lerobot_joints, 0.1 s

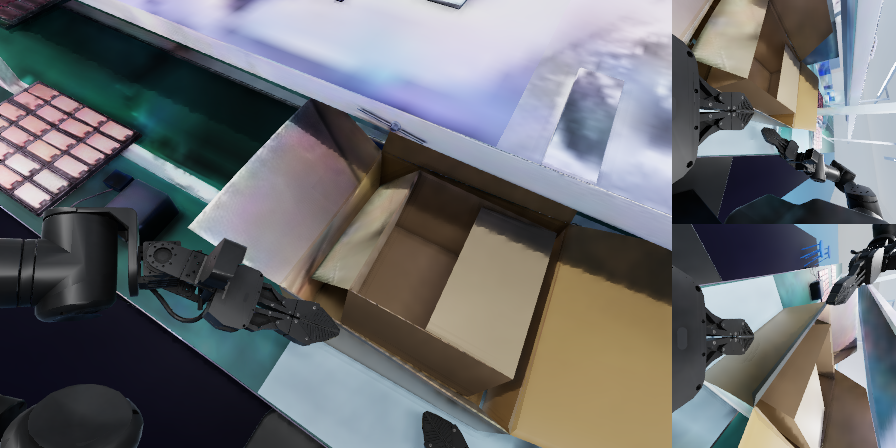R joints 6 -83 51 -154 -39 11 -19, 239 -49 100, 47 71 -52, 84 -54 3, 0. L joints 138 58 108 -149 59 -13 -26, 248 152 236, 31 -82 -48, -94 -32 -6, 0. Camera 131 66 758, 46 28 -84, 52 -85 0
{"right_j1.pos": 6.3, "right_j2.pos": -83.2, "right_j3.pos": 50.8, "right_j4.pos": -153.5, "right_j5.pos": -39.1, "right_j6.pos": 11.2, "right_j7.pos": -18.8, "right_grip.pos": 0, "left_j1.pos": 137.8, "left_j2.pos": 58.0, "left_j3.pos": 107.5, "left_j4.pos": -149.2, "left_j5.pos": 58.6, "left_j6.pos": -13.2, "left_j7.pos": -26.3, "left_grip.pos": 0}

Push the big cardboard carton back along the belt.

{"right_j1.pos": 6.3, "right_j2.pos": -83.2, "right_j3.pos": 50.8, "right_j4.pos": -153.5, "right_j5.pos": -39.1, "right_j6.pos": 11.2, "right_j7.pos": -18.8, "right_grip.pos": 0, "left_j1.pos": 139.6, "left_j2.pos": 63.3, "left_j3.pos": 92.6, "left_j4.pos": -147.8, "left_j5.pos": 47.5, "left_j6.pos": -15.4, "left_j7.pos": -12.4, "left_grip.pos": 0}
